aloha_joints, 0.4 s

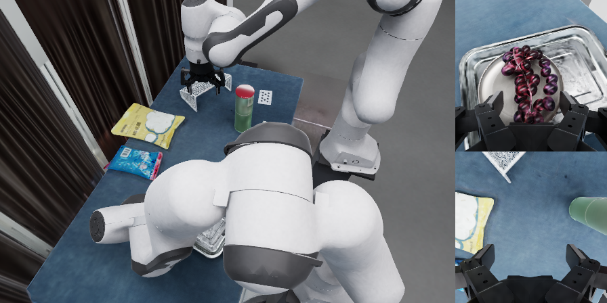R joints 9 0 0 -130 0 130 36, 511 -169 216, -1 0 -100, -95 -31 1, 85. L joints 40 24 -31 -132 -21 127 100, 430 220 55, -30 -53 -79, -87 49 -1, 68. Camera 170 524 965, 20 -53 -82, -94 -35 0
[0.698, 0.427, -0.533, -2.296, -0.363, 2.209, 1.747, 0.80, 0.160, 0.005, -0.004, -2.264, -0.004, 2.264, 0.636, 1.00]

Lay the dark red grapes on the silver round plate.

[0.729, 0.288, -0.545, -2.285, -0.403, 2.055, 1.739, 0.80, 0.160, 0.005, -0.004, -2.264, -0.004, 2.264, 0.636, 1.00]
